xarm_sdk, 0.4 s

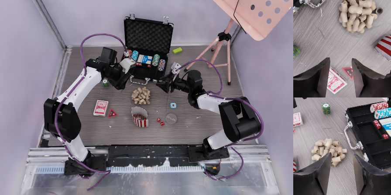R 357 -101 165, 56 82 -14, 82 -57 -1, 38. L 363 99 165, 28 -45 -84, -84 -55 1, 39. Camera -154 18 955, 47 -4 -88, -10 -99 0
right.set_servo_cartesian([357.2, -100.8, 164.6, -175.1, -81.9, 50.4])
right.set_gripper_position(364)
left.set_servo_cartesian([362.9, 98.9, 164.7, 179.2, -32.4, -56.5])
left.set_gripper_position(369)

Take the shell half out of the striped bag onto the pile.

right.set_servo_cartesian([357.2, -100.8, 164.6, -175.1, -81.9, 50.5])
right.set_gripper_position(362)
left.set_servo_cartesian([363.3, 105.6, 165.4, 179.3, -34.2, -57.6])
left.set_gripper_position(376)
